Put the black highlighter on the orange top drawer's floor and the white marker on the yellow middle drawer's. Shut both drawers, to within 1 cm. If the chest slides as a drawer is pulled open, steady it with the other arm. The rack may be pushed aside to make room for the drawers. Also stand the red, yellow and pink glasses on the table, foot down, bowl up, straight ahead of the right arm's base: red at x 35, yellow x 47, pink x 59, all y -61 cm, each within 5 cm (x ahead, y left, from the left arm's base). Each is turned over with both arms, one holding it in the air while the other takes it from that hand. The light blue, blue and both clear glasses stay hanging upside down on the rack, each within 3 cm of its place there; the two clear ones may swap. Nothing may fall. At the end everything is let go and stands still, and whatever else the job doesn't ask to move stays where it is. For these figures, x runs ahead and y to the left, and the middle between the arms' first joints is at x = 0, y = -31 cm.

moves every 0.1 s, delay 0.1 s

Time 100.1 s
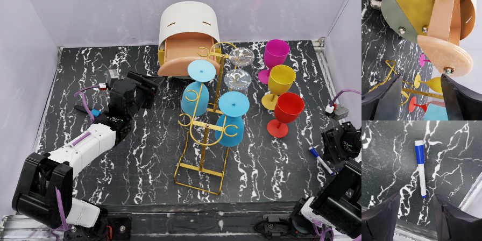C560 R610717348477587544590502543047 L472690399525534590535410524053

L446538492481479524500
L446532493482479524500
L446524495484479523500
L448519496485480523500
L448520497485480523500
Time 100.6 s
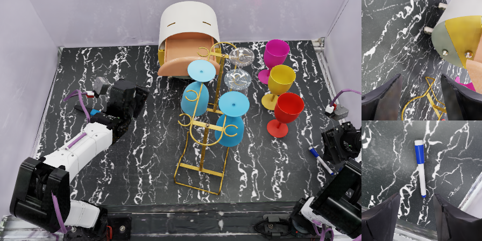C560 R610717348477587544590502543047 L457700396496552585548426547053

L448523497483480524500
L449527497482480524500
L449529497480480525500
L449528495480480525500
L449525496480480525500
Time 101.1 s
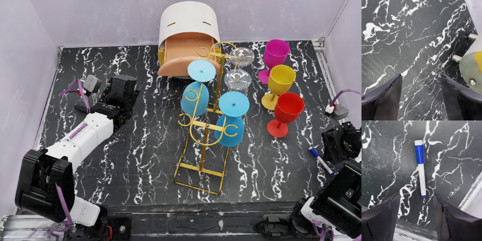C560 R610717348477587544590502543047 L443704397469558575552444565053

L450523495480481525500
L450522495480481525500
L450521494479481525500
L450519492479481525500
L453517491480482524500
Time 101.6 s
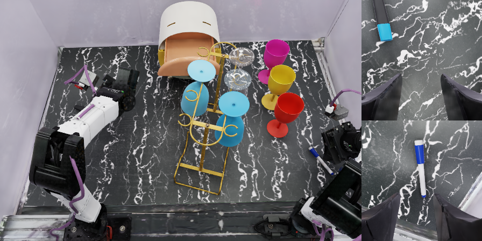C560 R610717348477587544590502543047 L429710399443559557548469582053

L460514489483484521500
L465511489484486519500
L469509490486488517500
L472508492488489515500
L474508492489490514500
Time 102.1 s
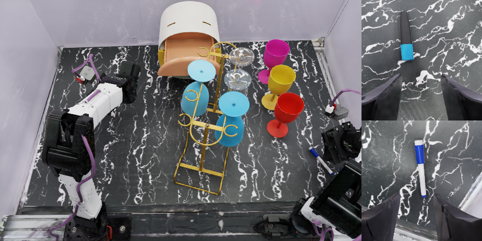C560 R610717348477587544590502543047 L419713399426555539541490591053

L478507491490491512500
L481507494492492510500
L483507496493493509500
L484508499493494508500
L485508498493494508500
